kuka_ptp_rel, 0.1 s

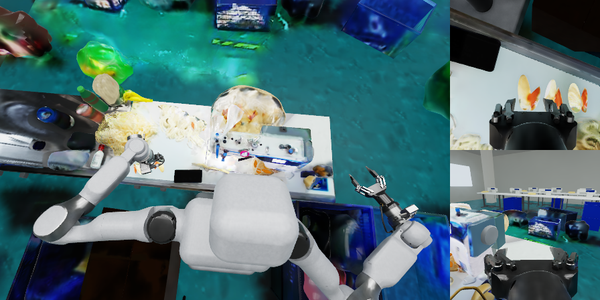R joints -117 45 99 86 52 -4 -75, 295 -570 215, 84 47 -26, 49 -87 1, 88. L joints 135 -7 -90 -123 25 -39 71, 289 401 36, 7 3 -100, -37 93 0, 57. Camera 22 18 1155, 32 2 -95, 9 -100 1

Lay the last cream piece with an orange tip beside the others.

L: PTP_REL {A1 -0.67, A2 5.10, A3 -0.70, A4 1.49, A5 -3.22, A6 2.11, A7 0.99}
L: GRIP(57.0)
